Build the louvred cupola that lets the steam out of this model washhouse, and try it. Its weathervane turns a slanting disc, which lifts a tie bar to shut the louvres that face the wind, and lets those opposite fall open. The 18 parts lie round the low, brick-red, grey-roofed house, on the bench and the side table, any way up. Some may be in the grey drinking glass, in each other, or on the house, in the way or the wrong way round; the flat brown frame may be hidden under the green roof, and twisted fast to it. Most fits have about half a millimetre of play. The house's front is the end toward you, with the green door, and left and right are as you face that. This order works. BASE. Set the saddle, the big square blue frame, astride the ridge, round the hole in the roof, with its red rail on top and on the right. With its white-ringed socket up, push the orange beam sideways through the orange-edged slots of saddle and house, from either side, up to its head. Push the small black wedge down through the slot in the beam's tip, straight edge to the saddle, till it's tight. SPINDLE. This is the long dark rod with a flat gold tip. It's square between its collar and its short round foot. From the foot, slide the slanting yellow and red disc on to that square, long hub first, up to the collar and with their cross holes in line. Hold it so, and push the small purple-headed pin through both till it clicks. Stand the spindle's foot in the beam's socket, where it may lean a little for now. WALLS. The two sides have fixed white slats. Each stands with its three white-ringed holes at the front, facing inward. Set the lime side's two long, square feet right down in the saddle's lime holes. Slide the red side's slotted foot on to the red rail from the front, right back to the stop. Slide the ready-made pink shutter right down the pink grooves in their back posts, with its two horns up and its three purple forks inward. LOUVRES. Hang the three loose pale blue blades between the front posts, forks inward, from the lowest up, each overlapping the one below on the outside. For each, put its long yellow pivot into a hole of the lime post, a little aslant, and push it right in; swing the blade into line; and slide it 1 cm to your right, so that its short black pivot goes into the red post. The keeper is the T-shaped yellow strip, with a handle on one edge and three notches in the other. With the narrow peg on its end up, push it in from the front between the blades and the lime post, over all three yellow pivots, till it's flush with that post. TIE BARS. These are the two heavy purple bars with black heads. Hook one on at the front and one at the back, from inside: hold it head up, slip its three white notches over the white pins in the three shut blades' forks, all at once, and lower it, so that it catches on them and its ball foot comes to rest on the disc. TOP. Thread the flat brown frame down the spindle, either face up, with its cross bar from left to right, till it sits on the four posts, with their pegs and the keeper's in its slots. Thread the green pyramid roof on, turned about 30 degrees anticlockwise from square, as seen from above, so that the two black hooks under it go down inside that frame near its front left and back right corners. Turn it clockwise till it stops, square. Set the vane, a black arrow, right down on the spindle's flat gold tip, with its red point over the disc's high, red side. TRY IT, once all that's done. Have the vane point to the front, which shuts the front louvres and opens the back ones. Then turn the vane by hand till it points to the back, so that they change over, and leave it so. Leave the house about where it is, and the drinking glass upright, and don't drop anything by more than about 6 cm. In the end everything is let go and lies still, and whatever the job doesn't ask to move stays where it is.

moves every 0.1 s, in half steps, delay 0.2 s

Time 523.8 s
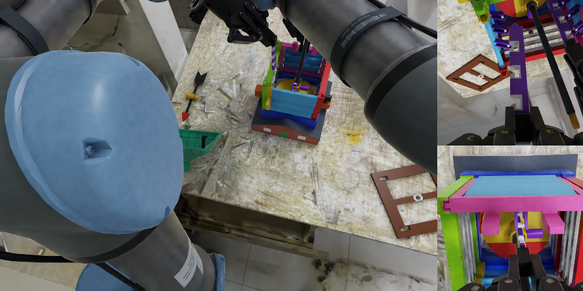C565 R544655387495599487595500468011 L519628373567571478544486588014

R501504498 L498502512493492502490
R500504500 L498502509494494501490
L499502507495494503490
R500502500 L499500507495494503490
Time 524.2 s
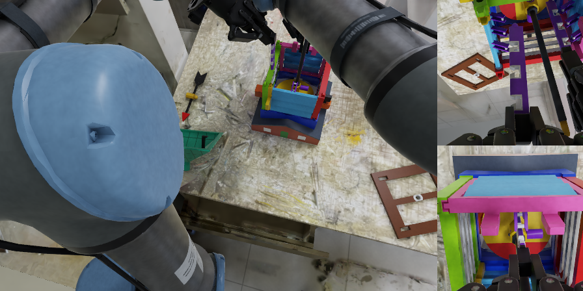C565 R544655387496599487595500468011 L519629374567570478540490591014

R500502500 L498500509496494502490
L499500504
L499502504497496500490
L499502504
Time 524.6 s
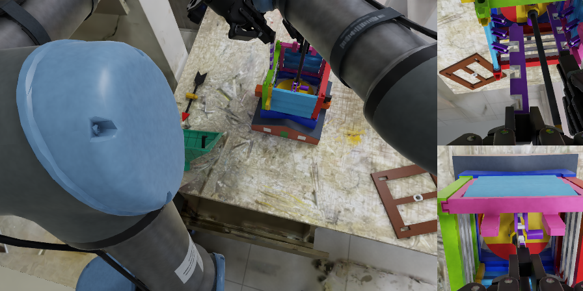C565 R544656387495599487595500468011 L519629375567571478537493593014

R500502500 L499502507494496501490
L499502507496496502490
R500504500 L499502507494494501490
R500504500 L498502506496494502490
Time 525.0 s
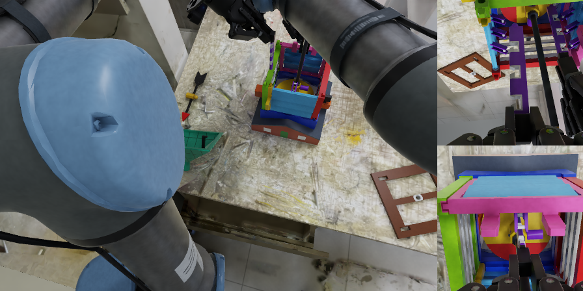C565 R544656387495599487595500468011 L519629376567570478535496594014

L498502506496496502490
R500502500 L498502506496496502490
R500502500 L499500507
hold
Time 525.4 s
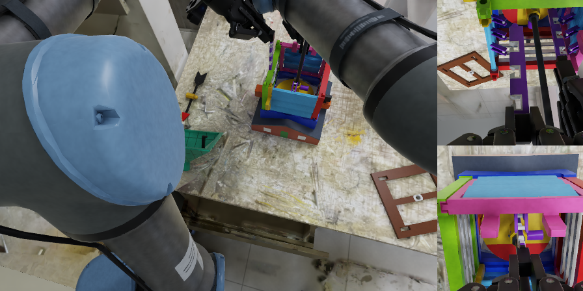C565 R544656387496599487595500468011 L519630377567571478533499595014

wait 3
R500502503
R502502504
R502500507
R502498507
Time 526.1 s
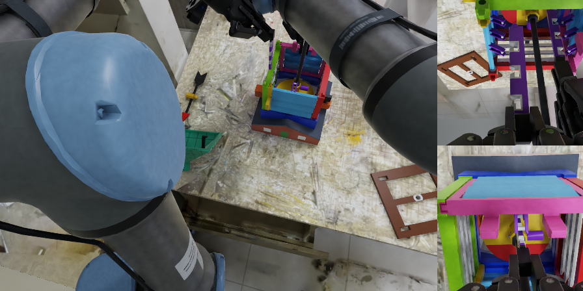C565 R544657387496599487595500468011 L519630378567571478532499595014

R502500507
R502500504
R502498504
R502498504
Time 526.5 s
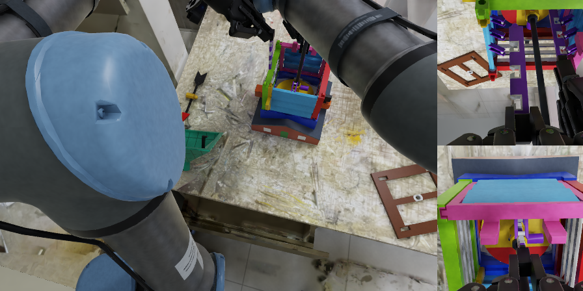C565 R544657388496599487595500468011 L519630378567571478532499595014

R502498507
R502498507
R502498507
R501498506
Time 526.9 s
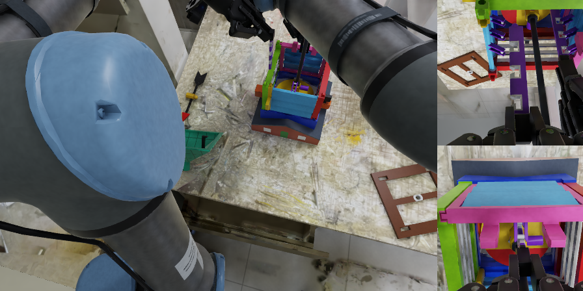C565 R544657389496599487595500468011 L519630378567571478532499595014

R502498507
R502498507
R503498505
R503498505
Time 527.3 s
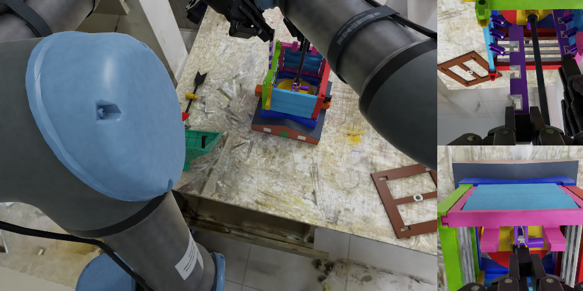C565 R545657390496599487595500468011 L519630378567571478532499595014

R502498507
R502498507
hold
hold
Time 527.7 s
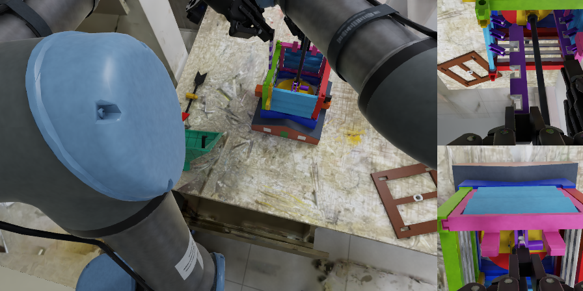C565 R545657391496599487595500468011 L519630378567571478532499595014

R500502500
hold
R500504500
R500506500
R500508500
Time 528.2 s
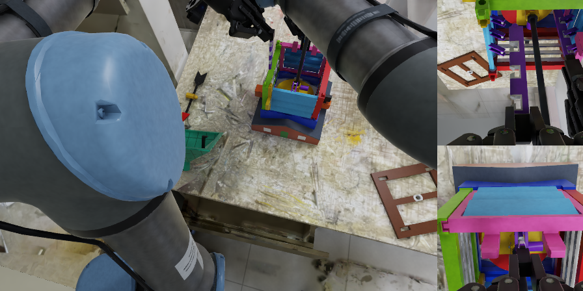C565 R545657391496599487595500468011 L519630378567571478532499595014

R500506500
hold
R500504497
R500506497
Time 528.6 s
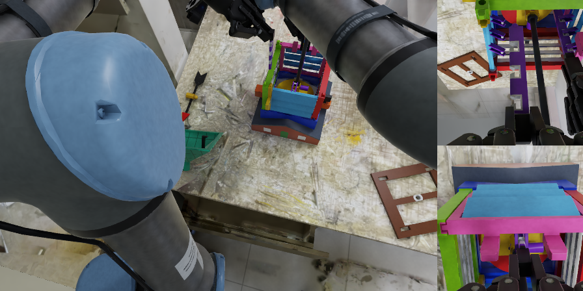C565 R545658391496599487595500468011 L519630378567571478532499595014

R500506497
R498502499
R498504499
R498504499
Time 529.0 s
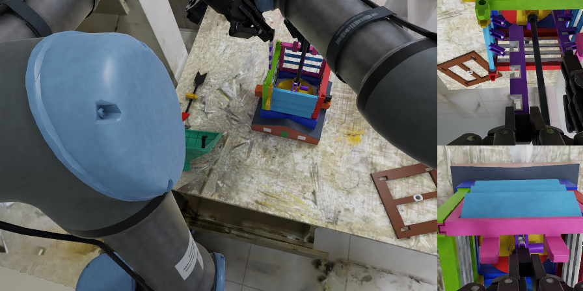C565 R545659390496599487595500468011 L519630378567571478532499595014

R497504498
R497504498
hold
hold
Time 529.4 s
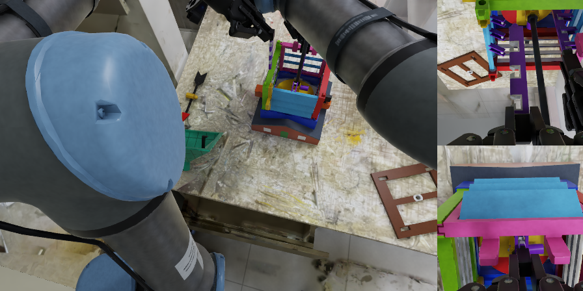C565 R545660390496599487595500468011 L519630378567571478532499595014

hold
hold
R500498500500500497514
R500498500501500498508
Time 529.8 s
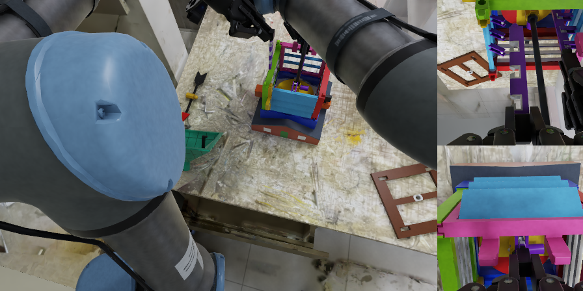C565 R545660390496599487595500468011 L519630378567571478532499595014

R500498500500500500508
hold
hold
hold
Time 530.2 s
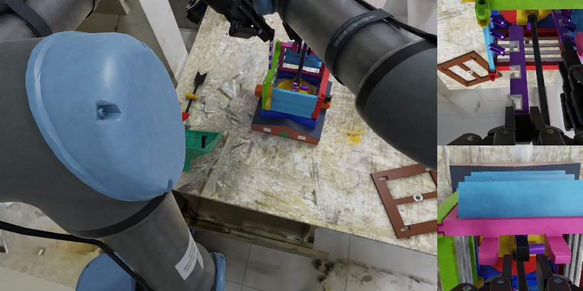C565 R545660390496599487595500468019 L519630378567571478532499595014

hold
R500502500
R502504501
R502506501
R502506501497500500500
R499506502
R500506500
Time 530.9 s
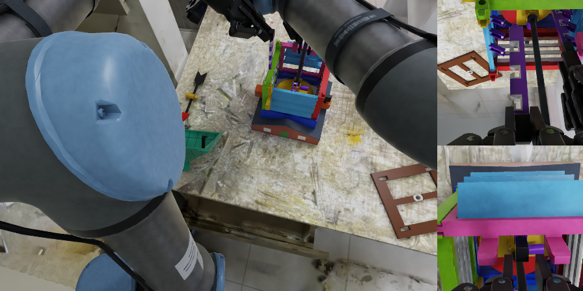C565 R545661390496599487595500468019 L519630378567571478532499595014

R502506501499500502500
R502506501
R502508501497498500500
R500500500500500500500
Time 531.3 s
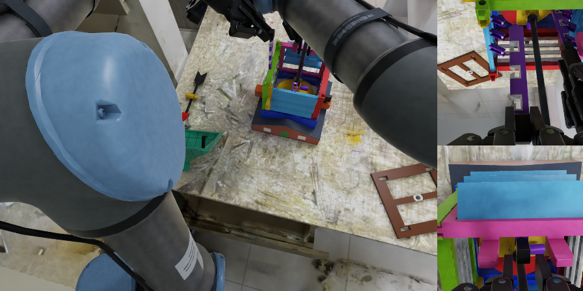C565 R545662390495599485595500468019 L519630378567571478532499595014

hold
hold
hold
hold
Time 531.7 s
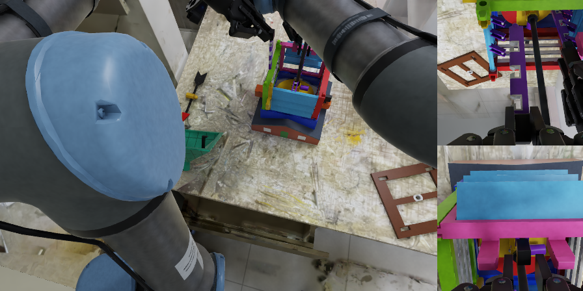C565 R545662390495599485595500468019 L519630378567571478532499595014

R500500500
R500502497499500502500
R500504497496500502500
R498506496
R500508497496498502500
R500508497
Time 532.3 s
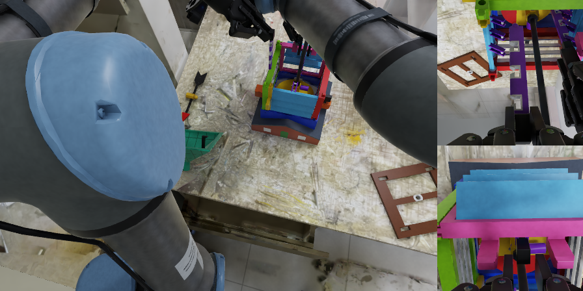C565 R545662390494599484595500468019 L519630378567571478532499595014

R500510497496498502500
R498508499494500501500
R498510496493500502500
R500508497
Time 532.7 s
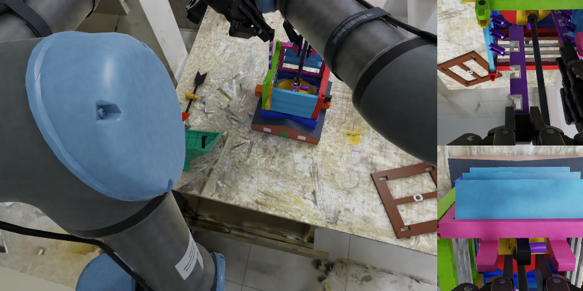C565 R545663389493598482595501469019 L519630378567571478532499595014

R500506497
hold
R500504500500500500481
R500502500500500500481
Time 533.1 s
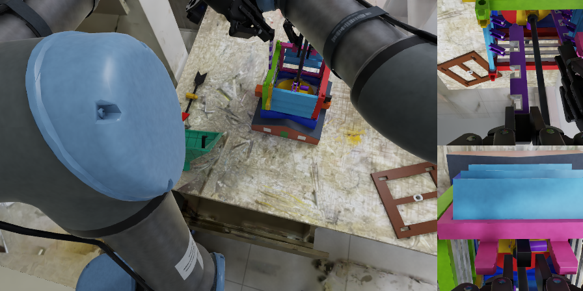C565 R545663389493598480595501469019 L519630378567571478532499595014

R500502500500500500481
R498502499500500500490
R500502500500500500490
R500502500500500500490
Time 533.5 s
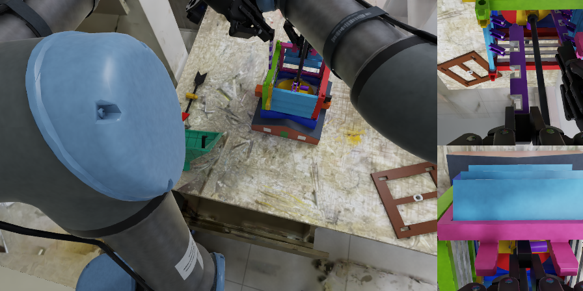C565 R544664389493598480595501469011 L519630378567571478532499595014

R500500500
hold
R500498500
hold
R500496500
R498496499504502498490
R498494499
R498492499
R498492499504500498490
R498490499505500497490
R498490499508500496490
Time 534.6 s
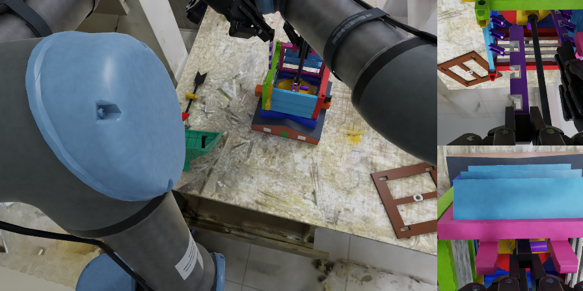C565 R544663389493598482595501468011 L519630378567571478532499595014

R500492500
R500492500
R500492500503500500490
R498490499506500499490
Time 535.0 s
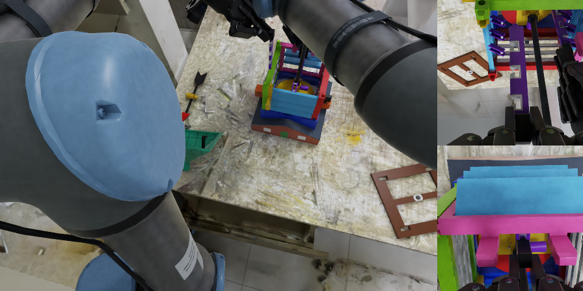C565 R544663389495599485595500468011 L519630378567571478532499595014

R498490499507500498490
R498490499
R500490500504500498490
R500490500
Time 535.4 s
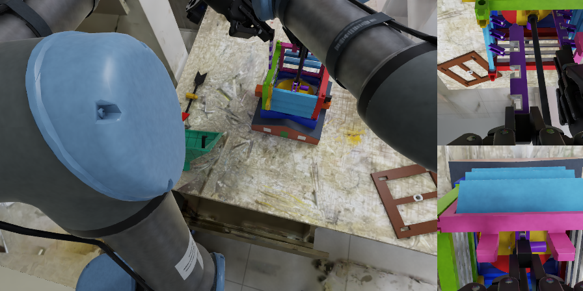C565 R544662388496599488595500468011 L519630378567571478532499595014

R500492500506500499490
R500494500
R500494500
R499494502
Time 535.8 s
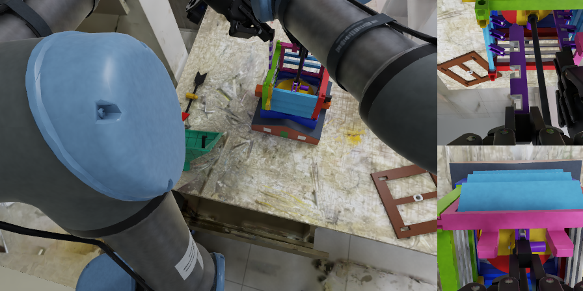C565 R544661388496599490595501468011 L519630378567571478532499595014

R499494502
R499496502
hold
hold
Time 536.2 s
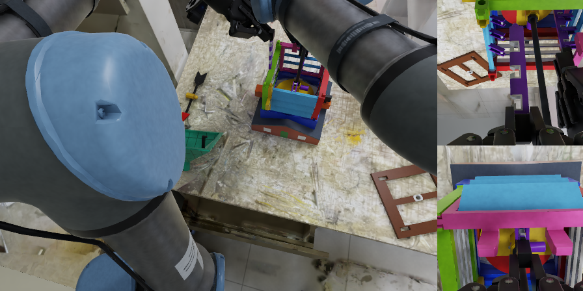C565 R544661388496599490595501468011 L519630378567571478532499595014

hold
hold
hold
hold
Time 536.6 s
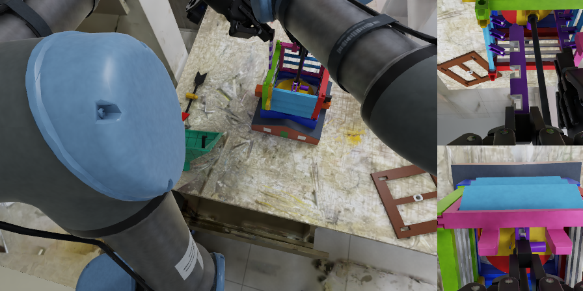C565 R544660388496599491595501468011 L519630378567571478532499595014

R500502500
R500504500
R500506500
R500506500
R500508500
R500508500
R500510500
